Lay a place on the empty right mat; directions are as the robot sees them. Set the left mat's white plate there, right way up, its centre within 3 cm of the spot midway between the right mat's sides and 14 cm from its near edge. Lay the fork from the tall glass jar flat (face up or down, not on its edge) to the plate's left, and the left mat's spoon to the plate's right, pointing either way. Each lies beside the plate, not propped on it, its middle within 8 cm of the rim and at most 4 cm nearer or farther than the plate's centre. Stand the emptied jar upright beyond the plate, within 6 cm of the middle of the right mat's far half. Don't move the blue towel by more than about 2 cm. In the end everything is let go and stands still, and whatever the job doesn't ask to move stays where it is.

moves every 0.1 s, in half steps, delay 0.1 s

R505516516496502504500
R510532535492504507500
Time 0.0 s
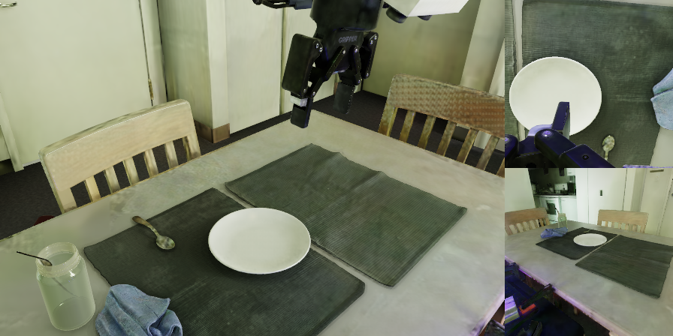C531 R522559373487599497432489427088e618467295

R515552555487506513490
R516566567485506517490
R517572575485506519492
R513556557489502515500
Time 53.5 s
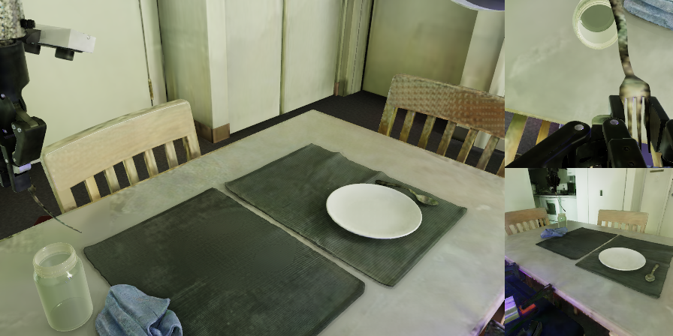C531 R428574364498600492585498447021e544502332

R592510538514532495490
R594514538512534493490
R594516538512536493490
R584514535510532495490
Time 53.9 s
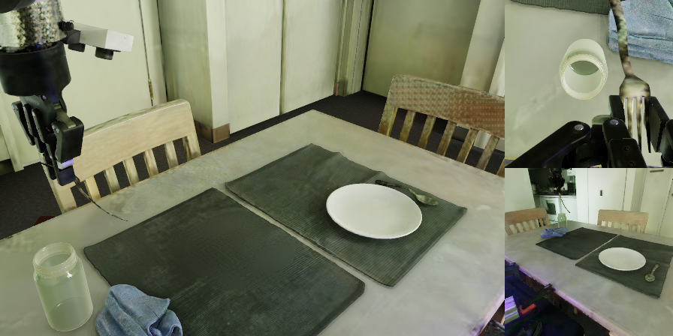C531 R441577372503600499573498432021e551494330

R586516537510532495490
R588518537510534493490
R580516533510532495490
R580520535510532495490
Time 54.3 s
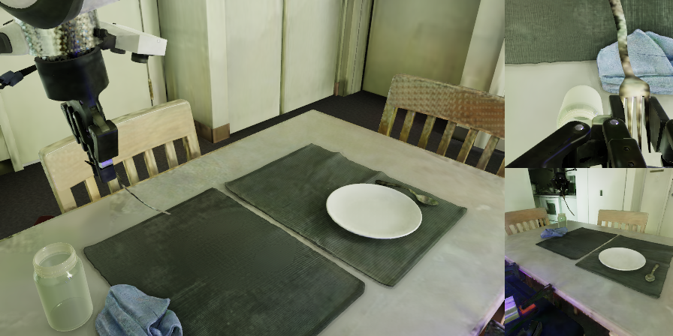C531 R452580379509599504560497420021e555490330

R582520537510534493490
R576520533508530494490
R578522535508532493490
R580524535508534493490
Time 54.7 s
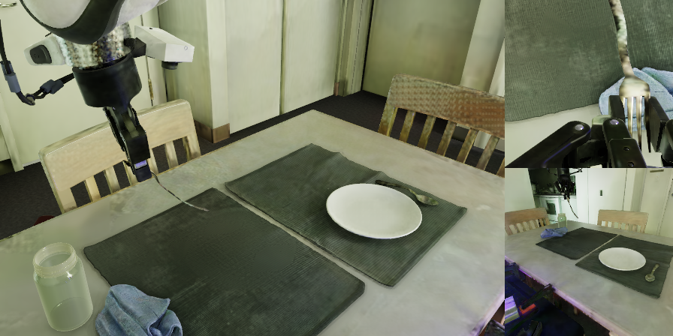C531 R462583385516599506548498412021e557488330

R574520533506530492490
R576522533505532490490
R580524533505534488490
R576522529505530488490
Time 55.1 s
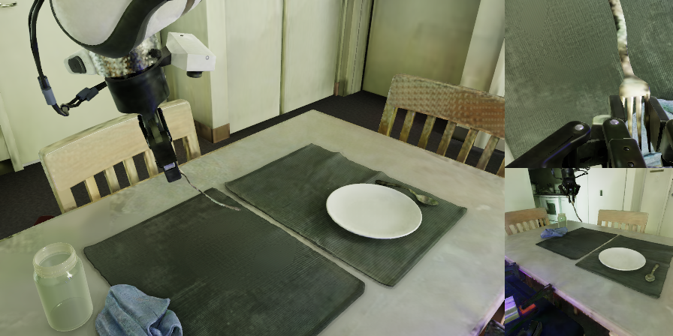C531 R473588392523597506530499405021e558488331

R578526531503532488490
R578530531501534486490
R570530528501532488490
R570536532501532486490
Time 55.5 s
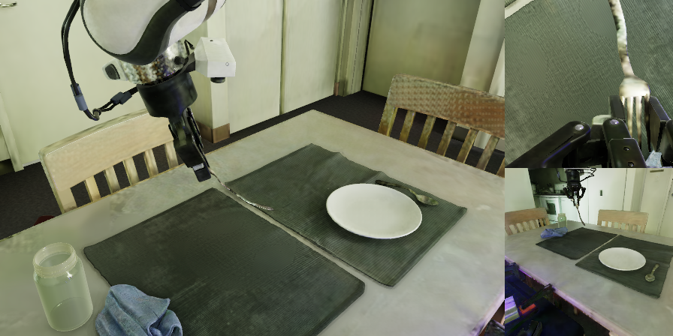C531 R484591398531595504513500401021e559488333

R572540534499534486490
R566538532499532486490
R566540534499532486490
R566540536497534486490
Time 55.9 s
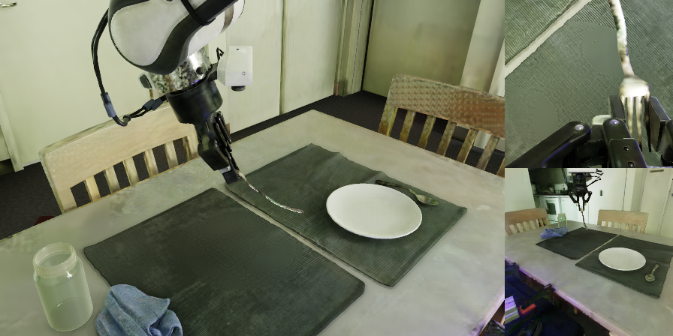C531 R495596404538592499497501400021e558490336

R556536533497532488490
R556536535495534490490
R554538537493536490490
R548536533493534492490
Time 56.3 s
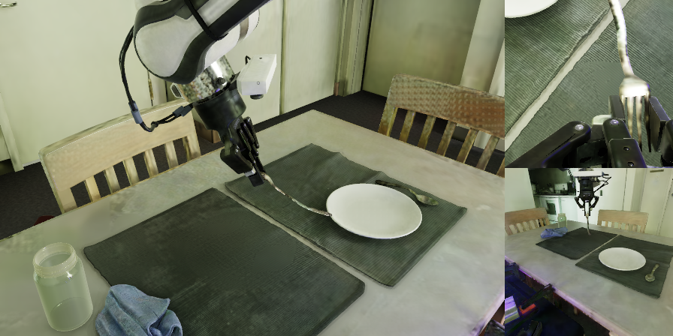C531 R507601410545589493481502402021e557493340

R550538535491536489490
R552542535491538489490
R546538533491536489490
R548542537491538489490
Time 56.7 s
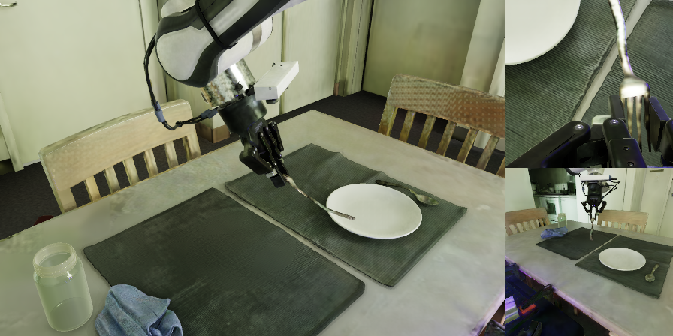C531 R517606416549585483465502406021e557498346

R550544539489540489490
R538540532490534493490
R538546534488538493490
R540552534487542491490
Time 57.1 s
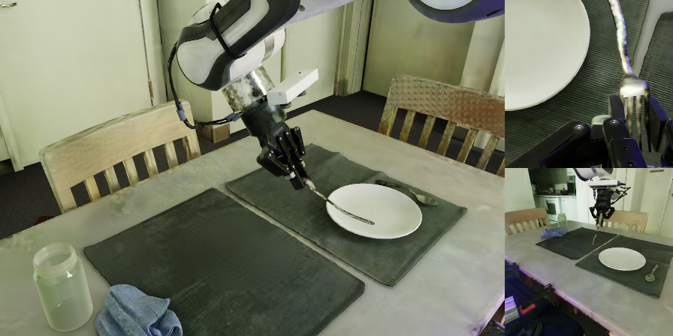C531 R527611422551581472449502414021e556506353

R528570528487542491490
R517586523487540491490
R503592514488534493490
R493574510490524495490
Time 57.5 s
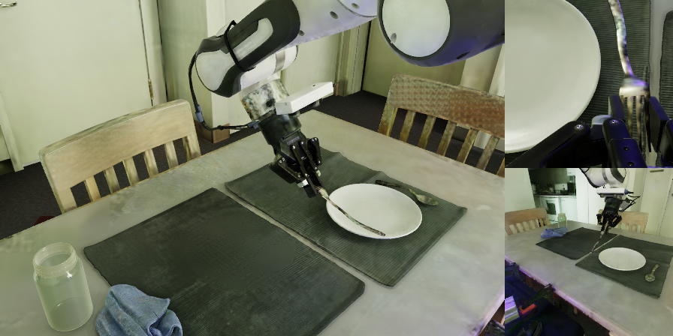C531 R534620426549576458433502426021e557517361

R486564505494514500490
R482550503496510502490
R482542501496506504490
R484536499496506506490
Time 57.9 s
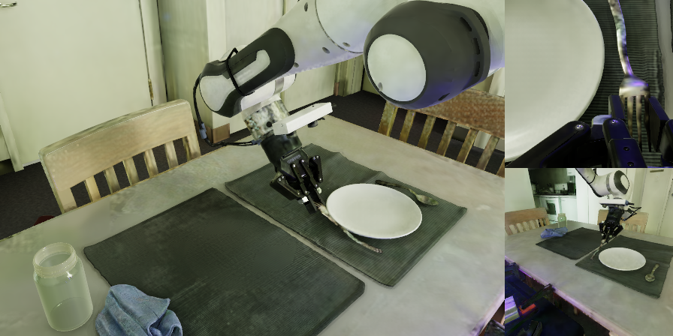C531 R534630427549574454429503430021e556528366

R486532497496506506490
R488528497496506506490
R488526497496506506490
R488526497496506508490
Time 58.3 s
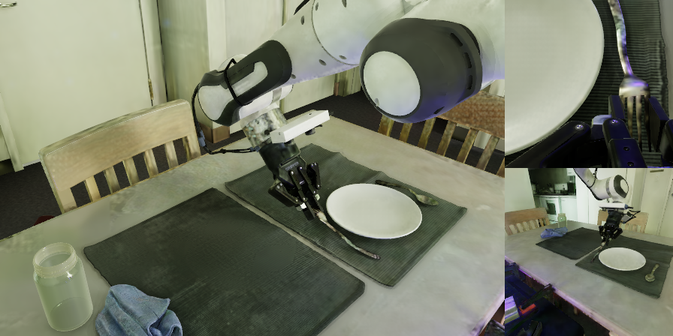C531 R534633427550573454429504430021e556532366

R488524497496506508490
R488526497498506508490
R488528497498506508490
R488526497498506508514
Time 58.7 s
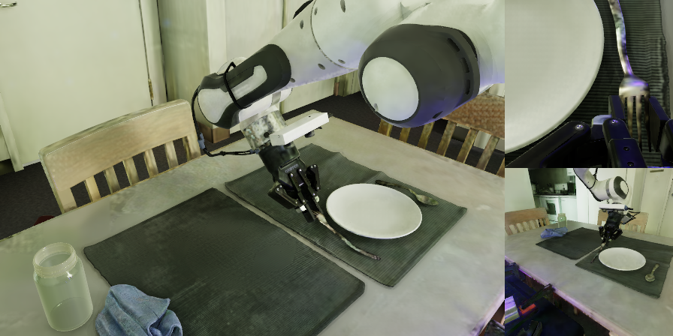C531 R534634427550573454429504430021e555533367

R488524497498506508513
R488522499498506508513
R486520499498506508506
R488516501498506508500
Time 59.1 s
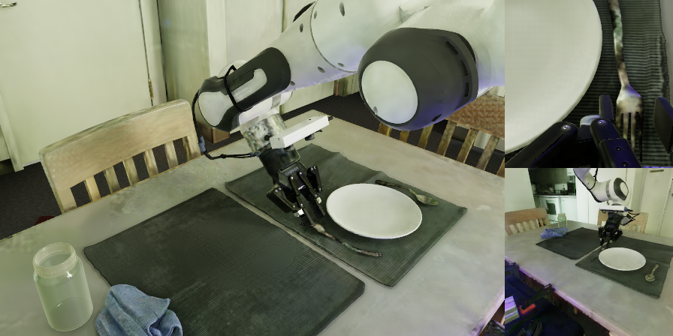C531 R534636426549573453429503430034e556534367

R492510504500504506500
R494504504
R496500502
R496498498
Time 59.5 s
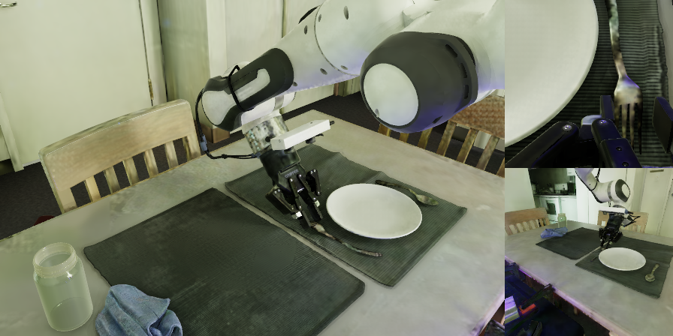C531 R533638427546574451427500432033e557536368

hold
hold
hold
hold
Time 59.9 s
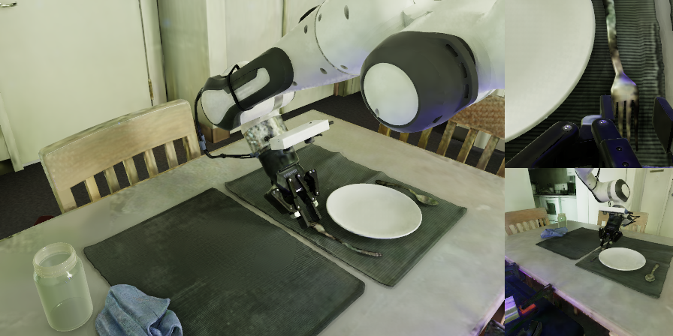C531 R532638427546574451427500432033e557536368

hold
hold
hold
hold
hold
R504498498
R504498500
R506498500
R506498500
R504498500
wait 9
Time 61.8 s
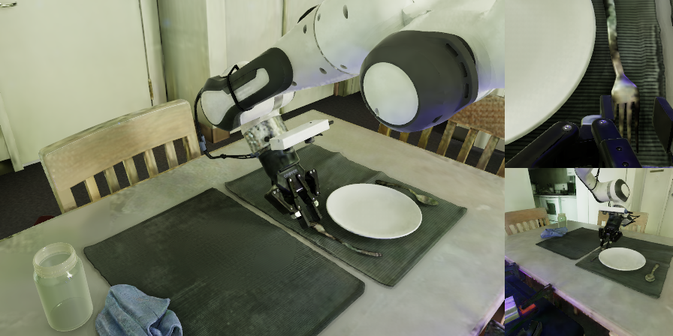C531 R533638427546574451427501432033e557534368

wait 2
R502472502
R504442504
R506398504506496508505
R506364502509494515505
R485350485513492521509
R464350468515490525505
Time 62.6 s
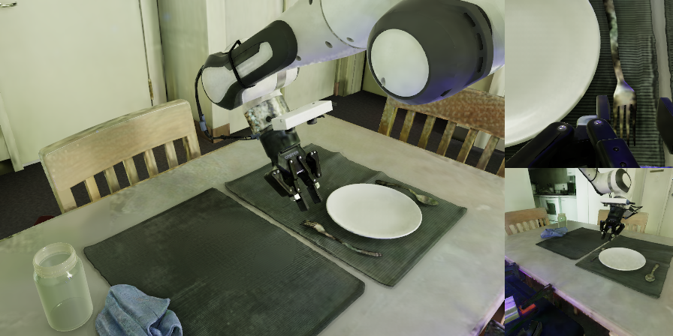C531 R532625429543578455427501432039e558525365

R445388453515488523510
R433426442513488523506
R428458439513488521505
R447482455507492516500
